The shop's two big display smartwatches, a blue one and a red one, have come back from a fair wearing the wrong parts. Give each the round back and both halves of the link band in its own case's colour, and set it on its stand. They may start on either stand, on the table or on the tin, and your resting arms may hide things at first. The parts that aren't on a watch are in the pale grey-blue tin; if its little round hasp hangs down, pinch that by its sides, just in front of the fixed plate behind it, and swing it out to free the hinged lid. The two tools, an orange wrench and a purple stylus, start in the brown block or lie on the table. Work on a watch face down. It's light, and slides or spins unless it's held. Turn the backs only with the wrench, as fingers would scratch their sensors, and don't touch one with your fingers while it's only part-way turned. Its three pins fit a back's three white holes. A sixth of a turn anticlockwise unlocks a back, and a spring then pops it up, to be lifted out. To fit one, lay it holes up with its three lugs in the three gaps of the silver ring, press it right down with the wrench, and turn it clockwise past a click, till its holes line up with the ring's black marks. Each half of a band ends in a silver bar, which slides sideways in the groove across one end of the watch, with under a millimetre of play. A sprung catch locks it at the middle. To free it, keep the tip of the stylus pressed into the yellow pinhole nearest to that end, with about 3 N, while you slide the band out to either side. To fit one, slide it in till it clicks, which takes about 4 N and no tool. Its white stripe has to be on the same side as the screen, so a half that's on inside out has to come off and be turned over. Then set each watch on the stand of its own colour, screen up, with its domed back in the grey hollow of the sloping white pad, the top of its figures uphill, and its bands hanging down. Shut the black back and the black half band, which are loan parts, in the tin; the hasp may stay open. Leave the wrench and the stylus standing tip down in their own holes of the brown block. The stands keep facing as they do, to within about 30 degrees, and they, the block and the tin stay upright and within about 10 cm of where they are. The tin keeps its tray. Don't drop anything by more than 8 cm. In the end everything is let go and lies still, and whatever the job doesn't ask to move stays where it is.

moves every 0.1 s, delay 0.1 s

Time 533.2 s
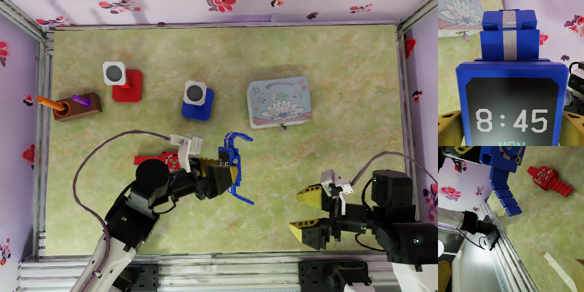C585 R544659226409541506537574556093 L510658252587536533544413480066

R500518495512482483500 L489537519497498530490
R500517495512482483500 L489534519498498530490
R500518497511482483500 L490532517499498529490
R501519497511483483500 L490531517499498529490
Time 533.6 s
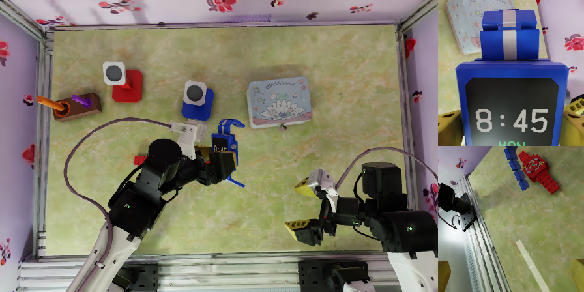C585 R544664228416554501537556574093 L507662260572557539567429480066

R501519496511483483500 L489531517498498529490
R501519497511483483500 L488531519498497529490
R501518500512483483500 L488530519499497529490
R501518501512483482500 L487531517499497530490
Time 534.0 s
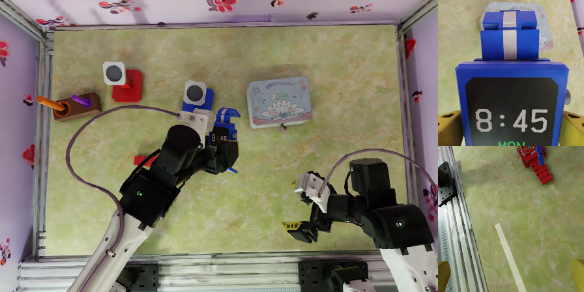C585 R544669228425567498532538587093 L506665267555571544583449479066

R502518503513483482500 L487530517499496530490
R501516503513483483500 L488529516499496529490
R501514502512485485500 L489528515498496526490
R501511501510487487500 L490527511497496523490
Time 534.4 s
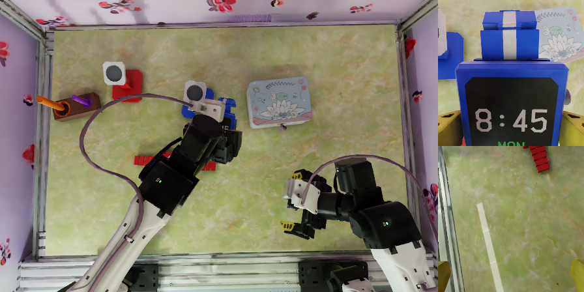C585 R544674229437577498522520595093 L505668273535579550594472479066

R500509500508490489500 L491525508496497520490
R500508498506491490500 L492524506496497518490
R500508497504492491500 L493524505496497516490
R501508495504492491500 L494524505496497516490
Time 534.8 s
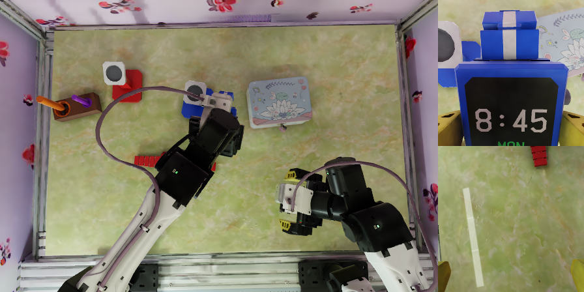C585 R543677230444583502514507599093 L505669277522582553597487481066

R501508494503492491500 L494525505496497515490
R501508493502493492500 L494524503495497513490
R502506492500495494500 L492523500494498511490
R502505492498497495500 L492522498494498509490
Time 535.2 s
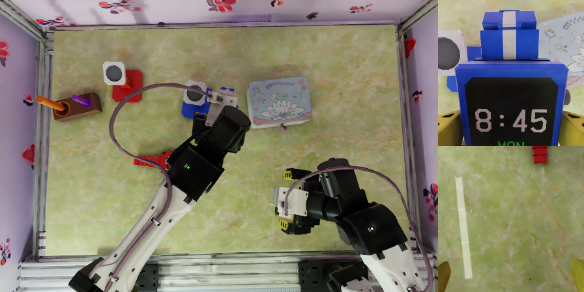C585 R543678231448585504509500600093 L505670280514582555598496482066

R503505492497498496500 L493521498494498507490
R502504491497498497500 L494521497494499506490
R502504491497498497500 L495521497493499506490
R501504491496498498500 L495519497494499505490
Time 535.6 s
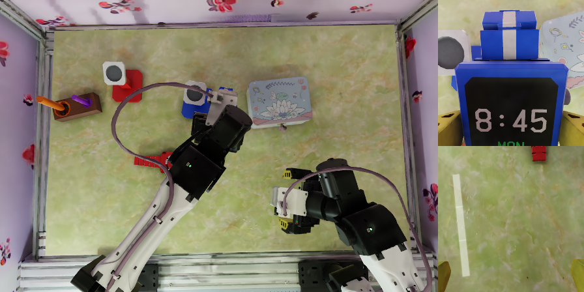C585 R543678231450586505508499600093 L504672280511583554598499483066

R502504491496498498500 L496513497496499503490
R502503493496499498500 L497505498
R502503494497499499500 L498500499
R501502496
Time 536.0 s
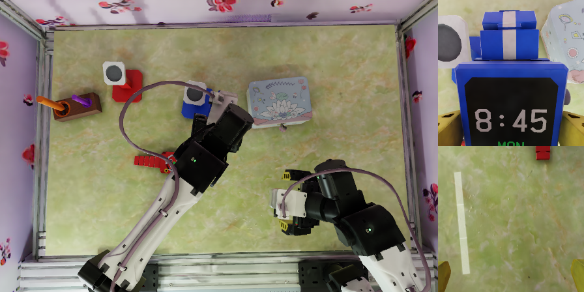C585 R543678230450587504507500600093 L504676279508586550598501483066

R501501498
hold
hold
hold
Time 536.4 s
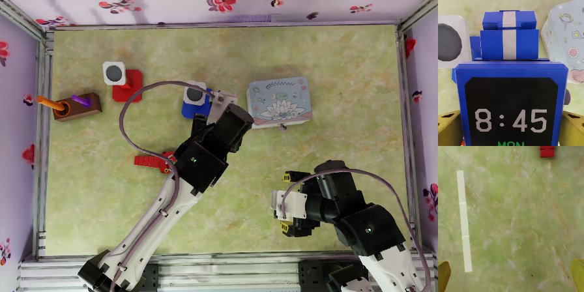C585 R543679229451587502506501600093 L504676279508586550598501483066

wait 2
L492499510
L486498520501499499490
L482497526502499499490
L481497531503500498490
L485497531503502497490
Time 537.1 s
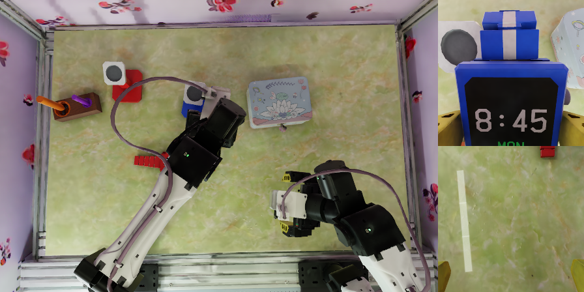C585 R543679229451587502506501600093 L498675283505586551599502486066

L490498531504503497490
L495497532504505495490
L496495534505505494490
L496495534505505494490
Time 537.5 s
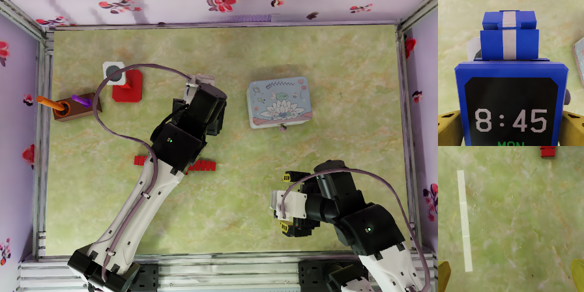C585 R543679229451587502506501600093 L490676289503586551599504488066

L497495532506505494490
L499498527505505495490
L502501523504505495490
L506504519503505496490
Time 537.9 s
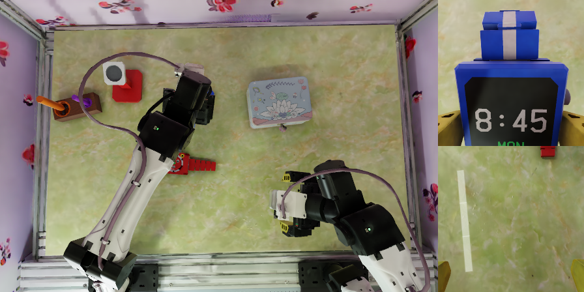C585 R543679229451587502506501600093 L485677295504585553599503488066

L507506516502504496490
L508506514502504496490
L508506514502503496490
L507506514502503496490
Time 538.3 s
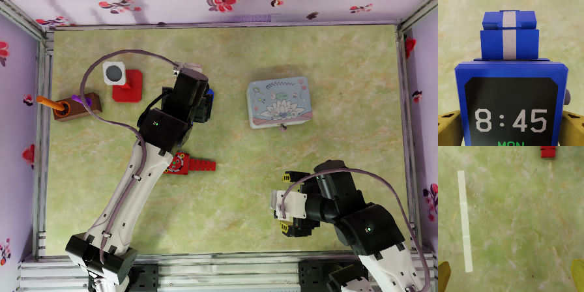C585 R543679229451587502506501600093 L484680296503586551599504488066

L507508513501503496490
L507507513501503496490
L508506512501503496490
L509505511502503496490
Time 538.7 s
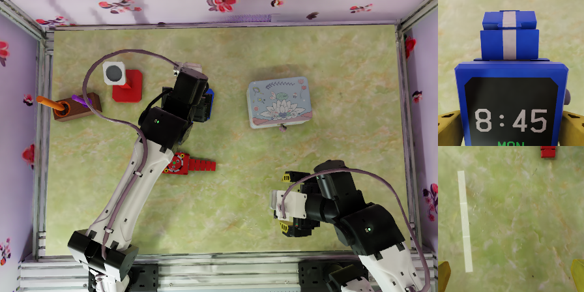C585 R543679229451587502506501600093 L483682297502587549599504488066

L509503511502503496490
L509504511502503496490
L509505511501503496490
L509505511501503496490
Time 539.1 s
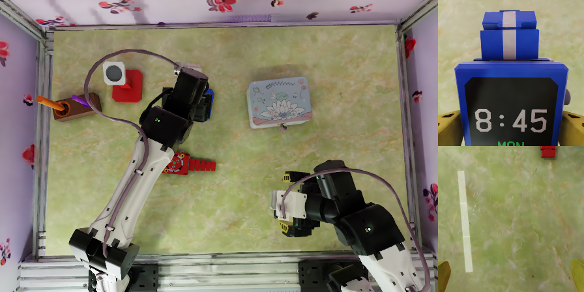C585 R543679229451587502506501600093 L483683297502587549599504488066

L509503511502503496490
L509500511502503495490
L509497511503503495490
L509497511503503495490
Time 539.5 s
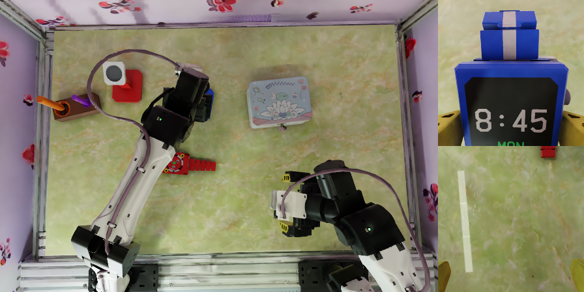C585 R543679229451587502506501600093 L483685297502588548599504488066

L508498510503503496490
L506498507502502497490
L504499505
L502500502
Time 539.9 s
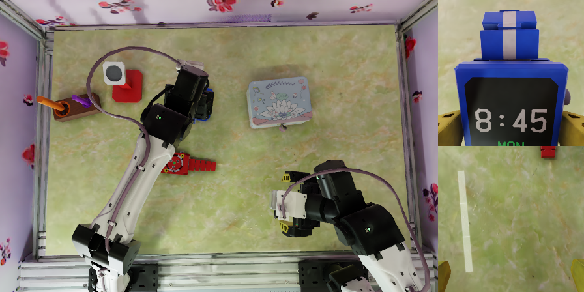C585 R543679229451587502506501600093 L485684299506587550599501486066

hold
hold
hold
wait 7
L499501499500500501514
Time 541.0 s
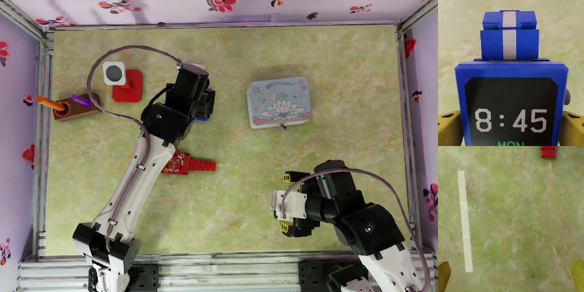C585 R543679229451587502506501600093 L486684300507586550599500485066

L499501499500500501505
hold
L498502498
L498502498
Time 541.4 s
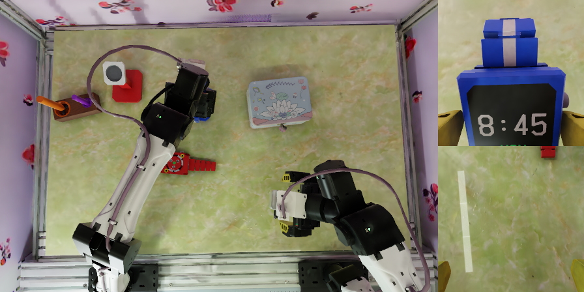C585 R543679229451587502506501600093 L486684300507586551599500485071

L498502498
L498502498
L498502498
L498502498
L498502498
L498502498
L498502498499500500522
L498502498499500500522
L499501498499500500512
